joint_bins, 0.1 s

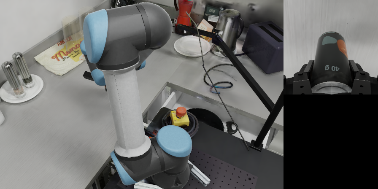R joints -216 -72 123 -155 -106 -135, 259 470 130, 36 3 -93, -12 99 -1, 40. Camera -472 -156 981, 61 36 -71, 51 -86 0

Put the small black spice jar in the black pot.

118 127 131 130 125 141 0
